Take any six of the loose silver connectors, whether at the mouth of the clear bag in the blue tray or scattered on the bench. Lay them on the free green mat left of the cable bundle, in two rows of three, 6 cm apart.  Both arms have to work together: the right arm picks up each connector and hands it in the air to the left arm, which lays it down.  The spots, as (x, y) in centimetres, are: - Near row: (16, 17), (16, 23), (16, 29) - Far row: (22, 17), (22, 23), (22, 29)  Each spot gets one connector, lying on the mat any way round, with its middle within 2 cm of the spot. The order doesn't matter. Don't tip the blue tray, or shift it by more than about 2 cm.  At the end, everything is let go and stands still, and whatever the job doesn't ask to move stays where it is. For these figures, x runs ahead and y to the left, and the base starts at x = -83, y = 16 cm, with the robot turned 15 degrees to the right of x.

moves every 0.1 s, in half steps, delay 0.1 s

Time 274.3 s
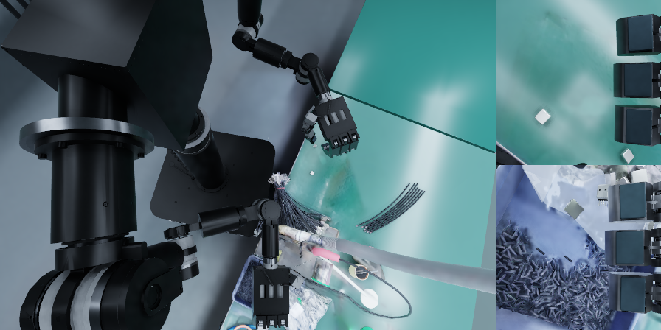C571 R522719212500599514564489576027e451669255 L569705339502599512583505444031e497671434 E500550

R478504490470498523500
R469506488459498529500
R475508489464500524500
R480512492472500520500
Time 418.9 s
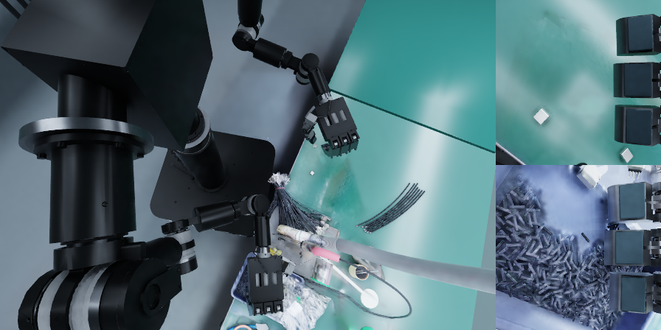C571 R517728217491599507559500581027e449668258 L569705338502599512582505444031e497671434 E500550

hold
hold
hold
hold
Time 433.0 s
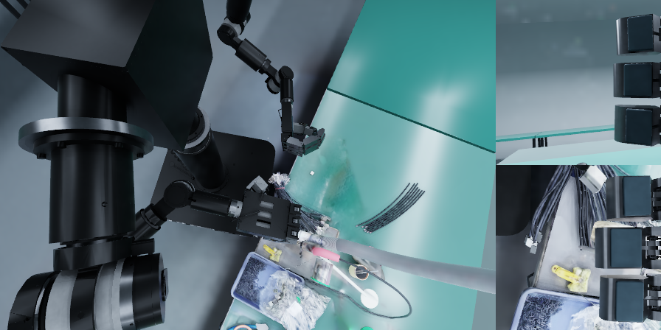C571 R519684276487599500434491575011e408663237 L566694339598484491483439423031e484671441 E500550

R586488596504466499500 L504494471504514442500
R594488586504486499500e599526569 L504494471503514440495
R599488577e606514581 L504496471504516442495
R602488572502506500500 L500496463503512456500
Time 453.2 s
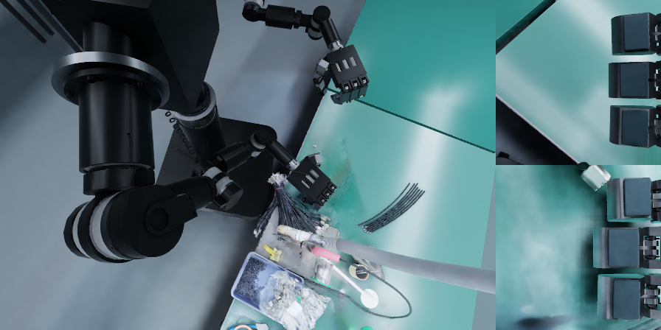C571 R563731306495599513486486598012e470660297 L583701389502599512583505444026e506672471 E500550

R498498500494502481500
R498498500494500483500
R500496500496500482500
R498496502496500491500
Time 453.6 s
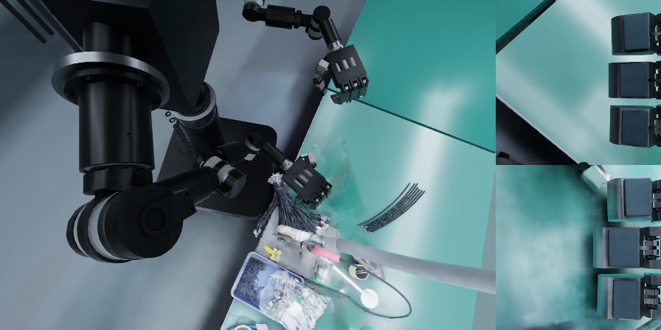C571 R563730305509599510485491598011e472657302 L583701389502599512583505444026e506672471 E500550

R499496506
hold
hold
hold
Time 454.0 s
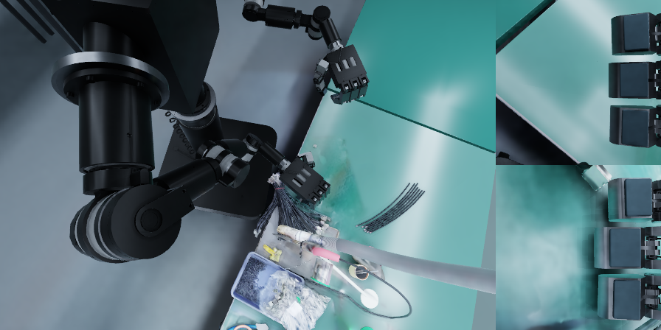C571 R563730306510599509485493599011e474652308 L583701389502599512583505444026e506672471 E500550

hold
R500498500500502502500
R500496500
R500486500502500508500
R500478500501500512500e459564425
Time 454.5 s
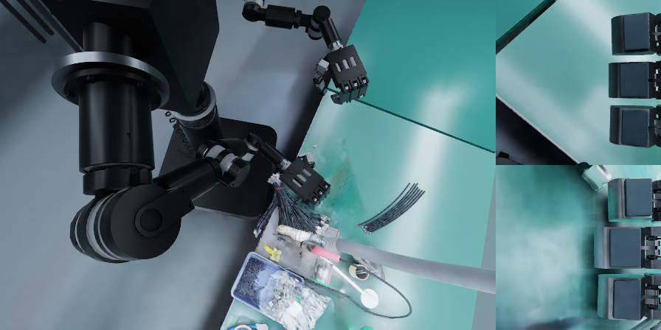C571 R563729306507599509485493599011e472654304 L583701389502599512583505444026e506672471 E500550

R495468495504498518500e463548434
R496462493505498523500
R499468496504500518500
R502476498503500512500
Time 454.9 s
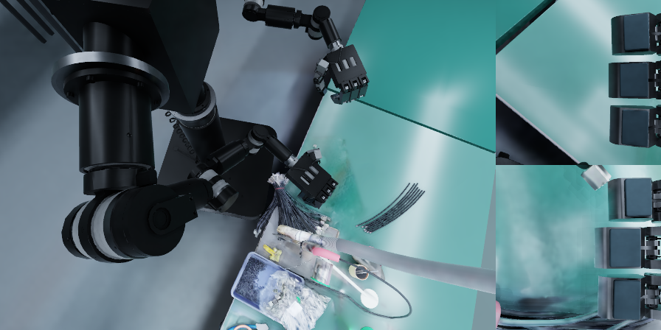C571 R562722306494599510485489598011e467662294 L583701389502599512583505444026e506672471 E500550

R500488500501500506500
hold
hold
hold
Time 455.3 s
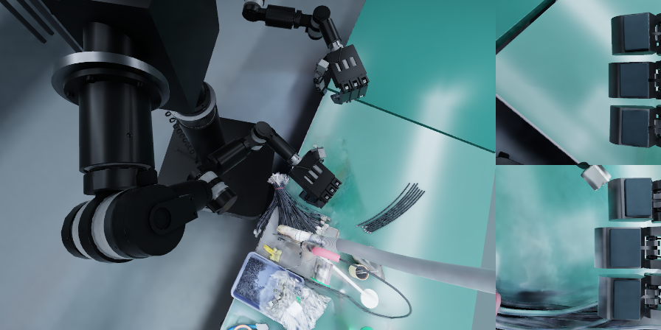C571 R563720306490599511486488598011e465663293 L583701389502599512583505444026e506672471 E500550

hold
R494482501500490500500
R490464502500482500500
R482438502498470498500
R474416503498458498500
R469412500500456498500
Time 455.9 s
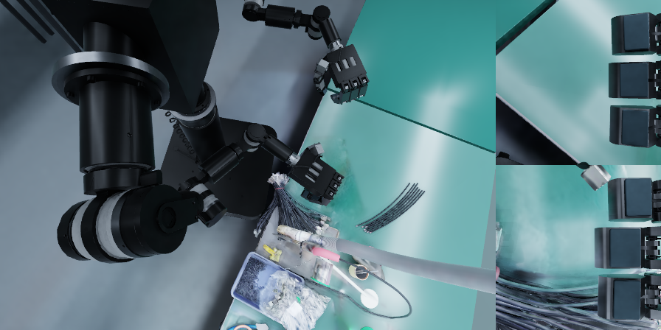C571 R560709306488599508468489594011e457668284 L583701389502599512583505444026e506672472 E500550

R467416499500456500500
R449434480500460500500
R431448462502466500500
R418462450500468500500
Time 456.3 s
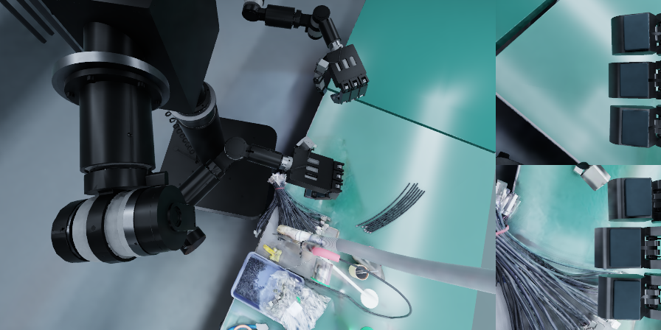C571 R548691302487599503438490577011e440671262 L583701389502599512583505444026e506672472 E500550

R413466447500470500500
R414468442500472500500
R416470440500474502500
R422486429498500502500
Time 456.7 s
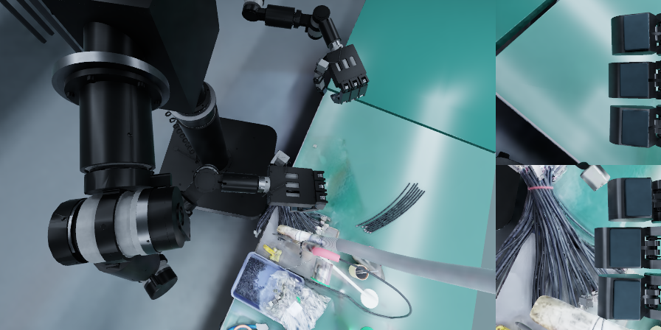C571 R532684292488599501424490564011e426667241 L583701389502599512583505444026e506671472 E500550

R428500419498524500500
R433508414498536500500
R438510409496542501500
R450518406498546500500
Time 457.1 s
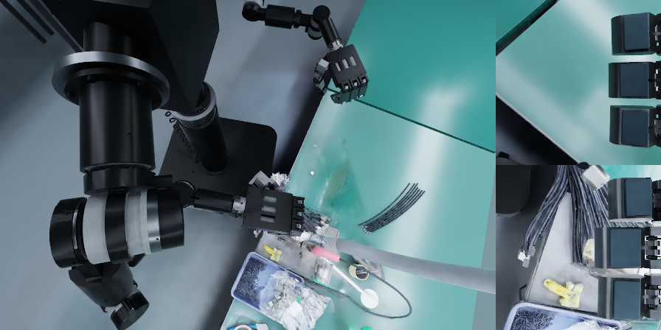C571 R517683275488599503437490577011e413658230 L583701389502599512583505444026e506671472 E500550

R462528406498550500500
R470534404498552500500
R475534403500554500500
R477534403500554502500
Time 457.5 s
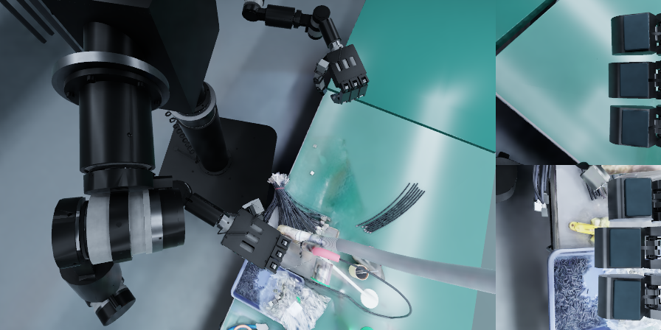C571 R509689254489599507470490595011e407655234 L583701389502599512583505444026e506671472 E500550

R478536405500554500500
R488540417501554506500
R499544429502552512500
R511548445505552515500
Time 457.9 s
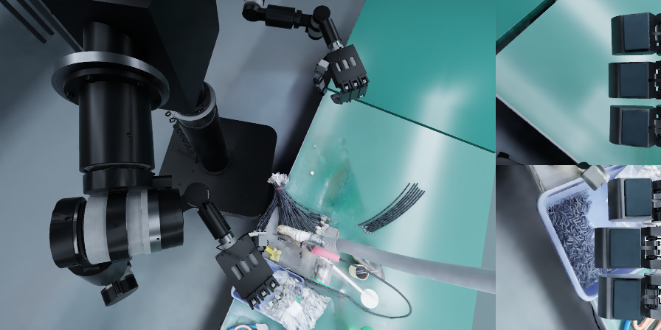C571 R505698234490599512511489599011e411660245 L583701389502599512582505444026e506672472 E500550

R519550453506550519500
R519538467507540513500
R515526476504528507500
R508514488501514504500
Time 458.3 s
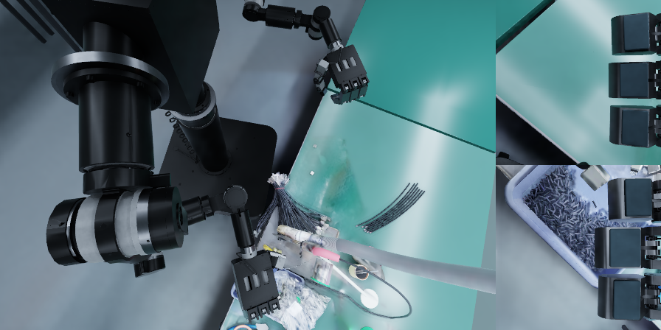C571 R508707225483597520544489589011e427668258 L583701388502599512582505444026e506672471 E500550

R502502498
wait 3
B500496500
B500491500
B500486501
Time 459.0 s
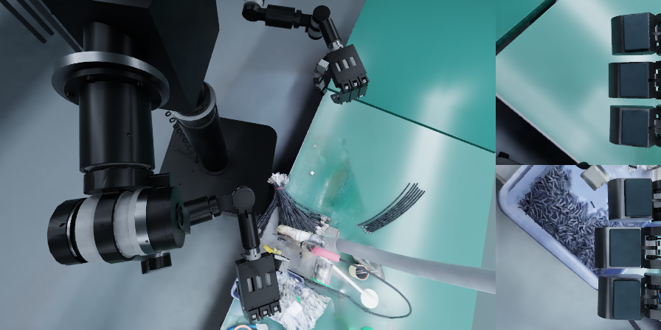C571 R509709224483596521547490588011e431669259 L583701388502599512583505444026e506672471 E500550

B501483501
B501481501
B501481500
B501481500
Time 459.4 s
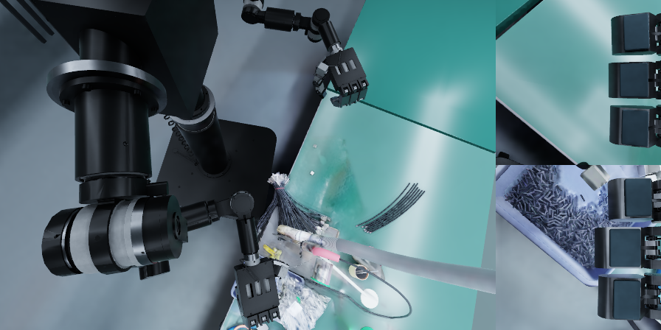C571 R508709219483596521547490588011e430669255 L582701384502599512583505444026e505672467 E500550

B501481501
B501481501
B501481501
B501481500
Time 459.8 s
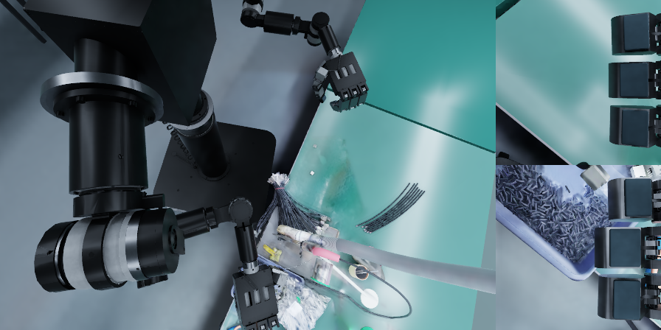C571 R507709215483596521547490588011e429669251 L581701380502599512583505444026e504672463 E500550

B501481500
B501481501
B501481501
B501481501
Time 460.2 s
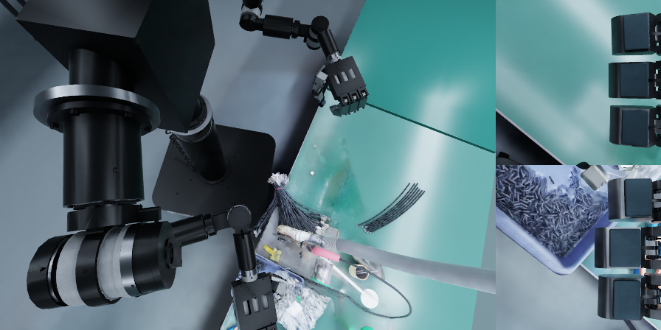C571 R506709210483596520547490588011e429669246 L580701375502599512583505444026e503672458 E500550

B502481501
B502481501
B502481501
B501481501
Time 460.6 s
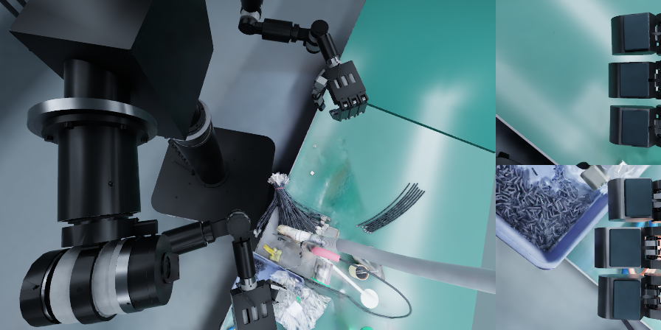C571 R506709205483596520547490588011e428669241 L579701370502599512583505444026e502672453 E500550

B501481501
B501486500
B501491500
hold
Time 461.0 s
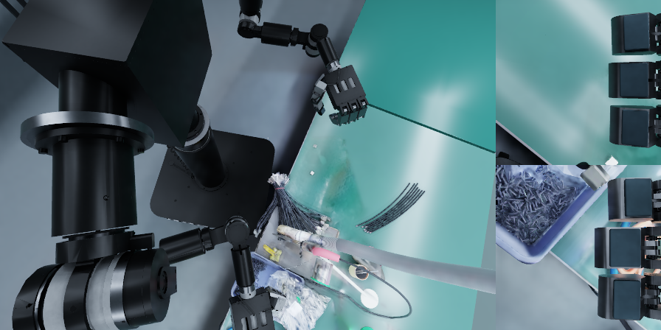C571 R505709201483596520547490588011e427669237 L578701366502599512583505444026e501672449 E500550

hold
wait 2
R496508499506498509500
R489514496510498516500
R479526496516496527500
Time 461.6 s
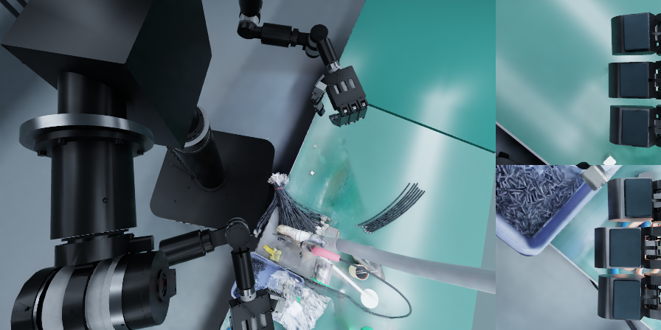C571 R503710201478595523547490588011e428670236 L578701366502599512583505444026e501672448 E500550

R470534492520494539500
R474536493520496539500
R478534494520496535500
R489530496515496523500
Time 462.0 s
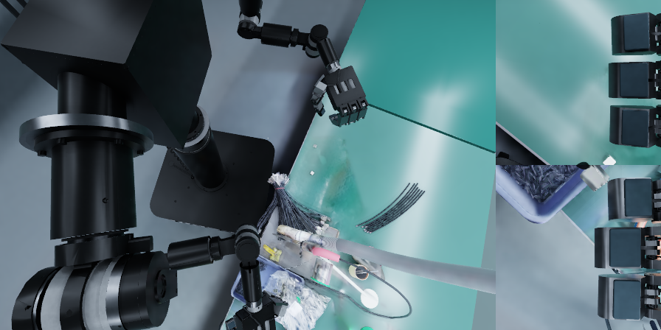C571 R497716199452581534546490588011e433670236 L578701366502599512583505444026e501672448 E500550

R498526498509498514500
R500520500506500509500
R502516500503500505500
R500512500
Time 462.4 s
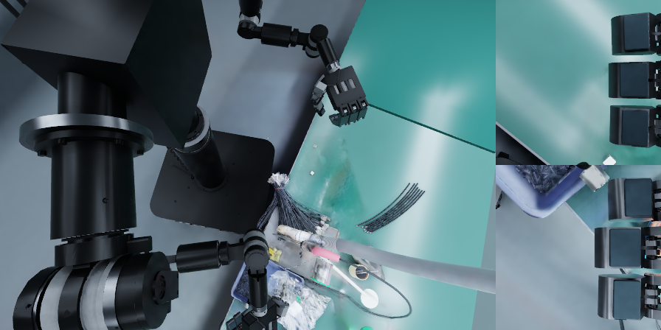C571 R496722199443573538546489588011e437671235 L578701366502599512583505444026e501672448 E500550

R500508500
hold
hold
hold
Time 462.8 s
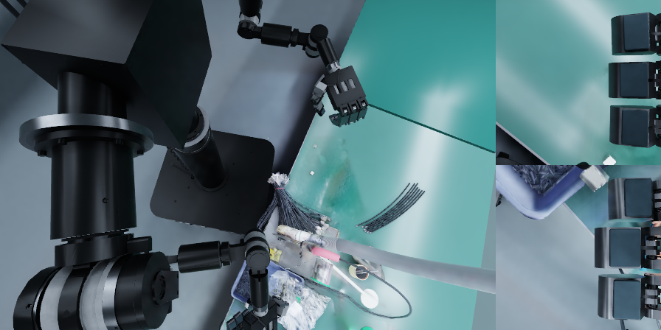C571 R496723199442572538546490588011e438671235 L578701366502599512583505444026e501672448 E500550

hold
R502504500
R502506502499500496500
R500506500
R500504500
R502504500
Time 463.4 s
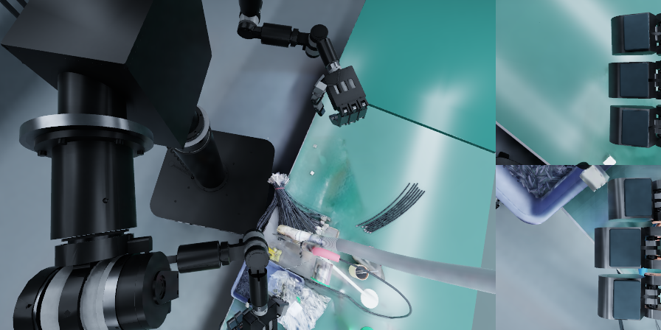C571 R497724199443573538546489588011e437671235 L578701366502599512583505444026e501672448 E500550

R504504497
R504502497497500496500
R504502499497500495500
R502502500497500495500
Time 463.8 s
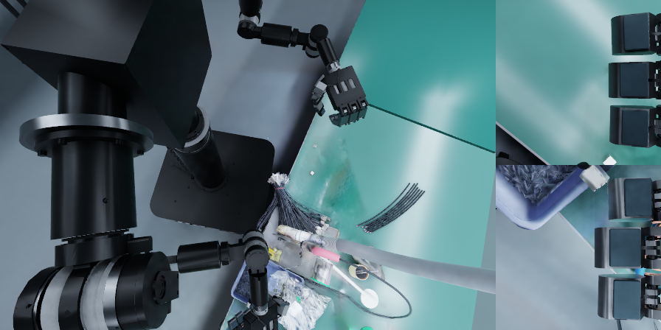C571 R498725198445574538546489588011e437671235 L578701366502599512583505444026e501672448 E500550

R502504498496502491500
R500502498497500495500
hold
hold
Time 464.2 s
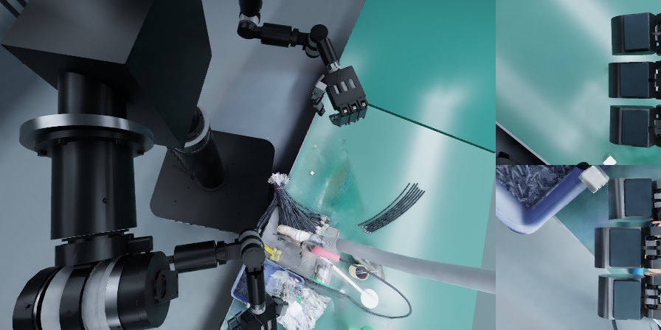C571 R498725198448578536546489588011e435671234 L578701366502599512583505444026e501672448 E500550

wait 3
R502500500
R502502500500502502500
R504504499498502500500
R504504499497500496500
R504502497497500495500
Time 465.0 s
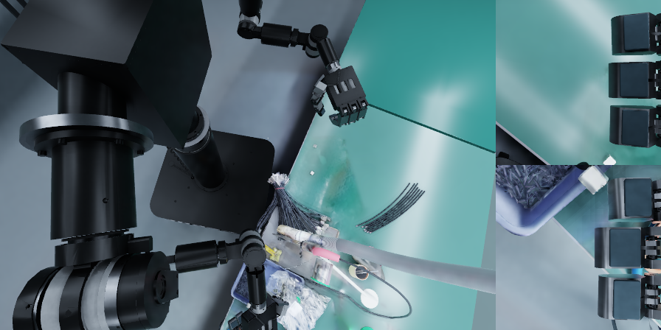C571 R498726198448578535546490588011e435671235 L578701366502599512583505444026e501672448 E500550

R504504497496502493500
hold
hold
hold
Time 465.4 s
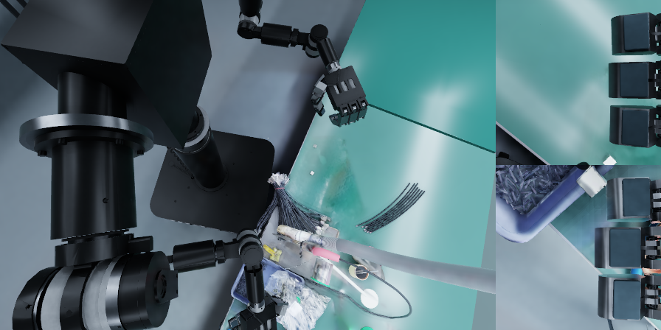C571 R499726198452581535546490588011e434671234 L578701366502599512583505444026e501672448 E500550

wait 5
R500502500497500495500
R500502500494500489500
R498502500494500489500
R498504498494500489500
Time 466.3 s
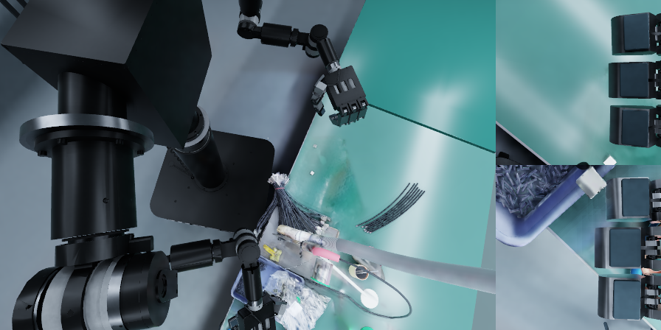C571 R499727197457584532546490588011e431670234 L578701366502599512583505444026e501672448 E500550

R500504498494500489500
R500502500494502489500
R500500500497502495500
hold
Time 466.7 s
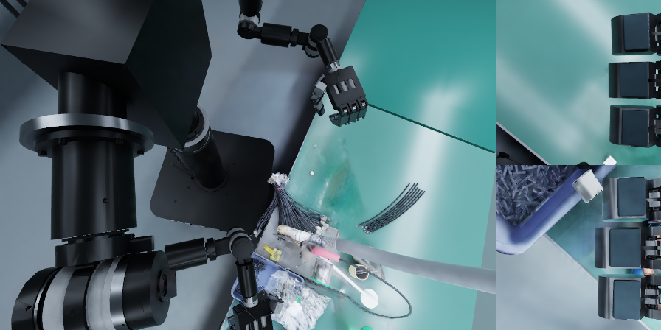C571 R500727197464589529546490588011e428670234 L578701366502599512583505444026e501672448 E500550

hold
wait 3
R498500500500500500514
R498500498500500500514
R499500496497500496500
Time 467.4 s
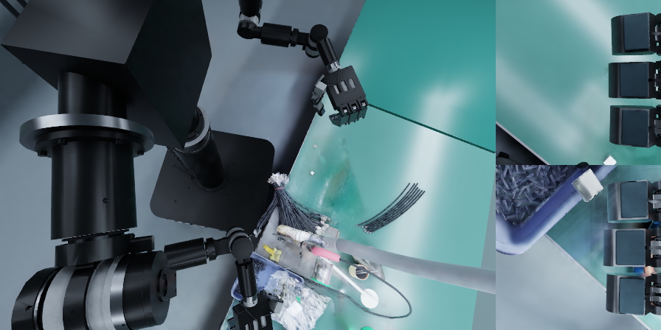C571 R499728197464589529546490588025e428669234 L578701366502599512583505444026e501672448 E500550

R499498496495500495500
R500498498495500495500
R500498498494502493500
R498498498495502495500
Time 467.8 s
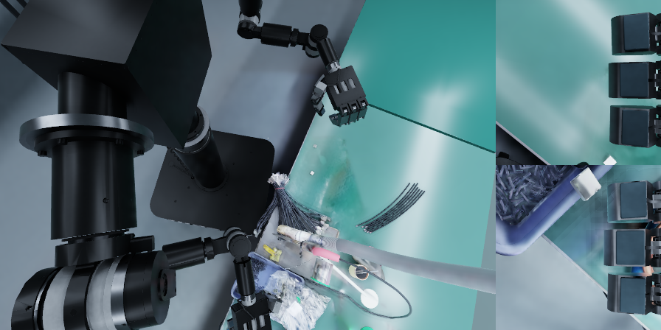C571 R500727197468591526546491588024e427669234 L578701366502599512583505444026e501672448 E500550

hold
hold
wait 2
R500496500494506491500
R500492502488514480500
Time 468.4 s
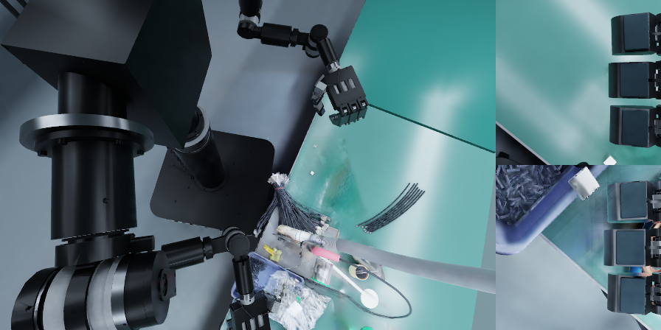C571 R500727197471593524547492588024e426669234 L578701366502599512583505444026e501672448 E500550

R498492502483508477500
R498492502483502477500
R495492503485502479500
R493494504485502479500
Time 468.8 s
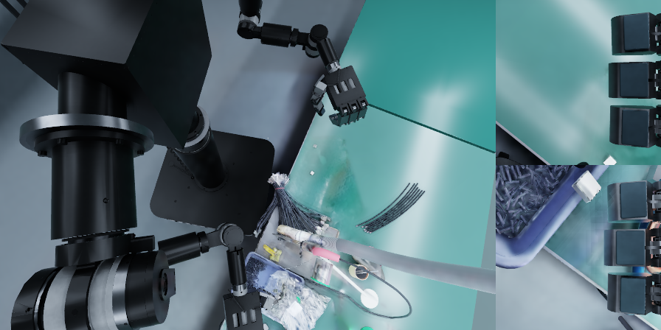C571 R500725197490598515551493586024e423668236 L578701366502599512583505444026e501672448 E500550

R491498504491500488500
R489500504
R492500502
R496500501
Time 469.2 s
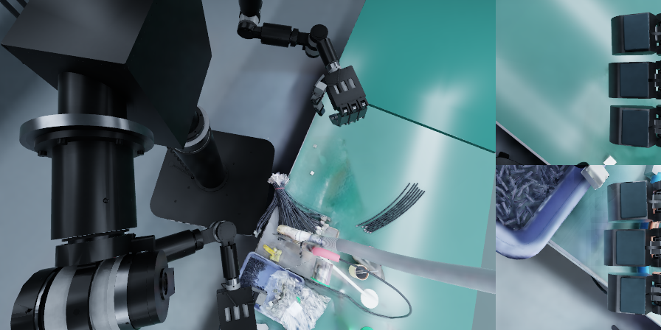C571 R497725198497599510551494586024e421668236 L578701366502599512583505444026e501672448 E500550

hold
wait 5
R500498498500500498500
R500498498499502496500
R498500498
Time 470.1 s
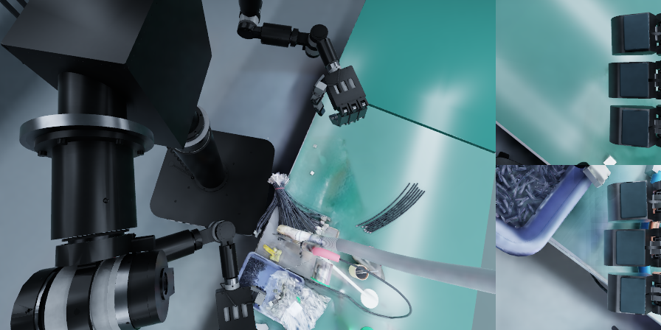C571 R497725198498600509551493586024e420667236 L578701366502599512583505444026e501672448 E500550

hold
R500504500507500494488
R502506502512500491488
R500504500511500494500
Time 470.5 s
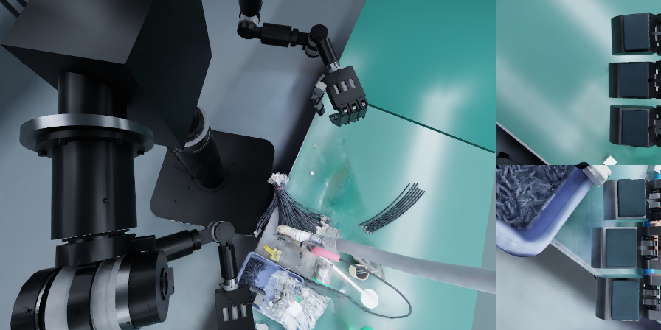C571 R497726198501599514551488585011e419667235 L578701366502599512583505444026e501672448 E500550

R498502500509500494500
R500502500505500497500
hold
hold
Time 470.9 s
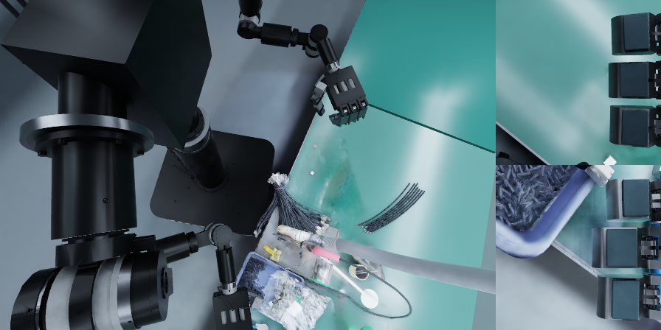C571 R497726198504598518550483585011e417666234 L578701366502599512583505444026e501672448 E500550

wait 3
R498494500 L497498495501502487500
R498490500 L493496487503504475500
R492474510 L483494475504506458500
R486460521500498500500 L477492468507508443500
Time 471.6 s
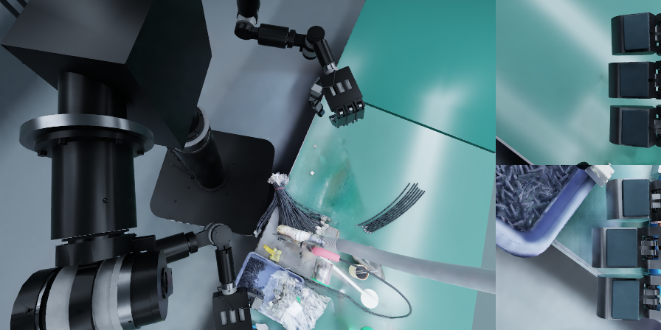C571 R497723199504598518550482585011e415666234 L578700363523596515581490442026e495672447 E500550

R497448554498484500500 L473492467506510442500
R511438583496470501500 L473492467504510442500
R522432597496464503500 L473492467504510442500
R528430603495462503500 L472492465505510444500
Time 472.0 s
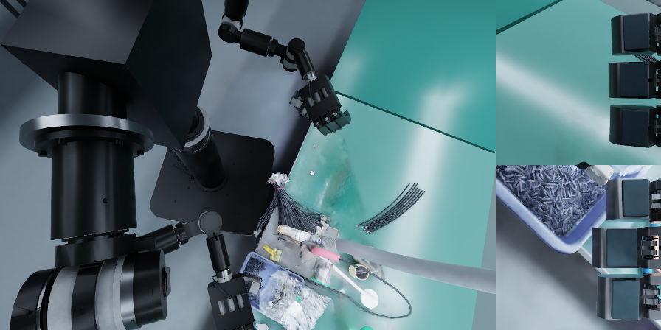C571 R497712212500599516537485592011e411664236 L574698357562577516565461435026e482672444 E500550

R530430606494460501500 L474492465505508444500e445488473
R530432606496458503500 L475492466506508442500e455488471
R530442606498452500500 L475494466506510442500
R529450608500446498500 L475494466504510442500
